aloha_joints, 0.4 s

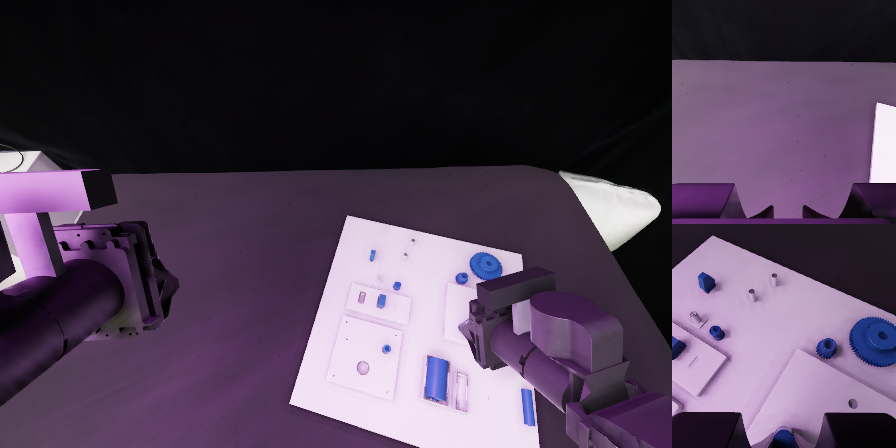R joints 12 76 31 -1 0 0, 305 -185 39, 68 15 -71, 22 -98 0, 13. L joints -1 72 72 -42 -1 0, 335 248 232, 74 0 -67, 0 -100 0, 25. Camera 208 49 547, 54 -3 -84, -5 -100 0
[-0.012, 1.250, 1.253, -0.734, -0.015, -0.006, 0.34, 0.214, 1.324, 0.549, -0.018, -0.003, -0.005, 0.18]

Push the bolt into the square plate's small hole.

[-0.012, 1.250, 1.253, -0.734, -0.015, -0.006, 0.33, 0.223, 1.210, 0.561, -0.053, 0.003, -0.006, 0.00]
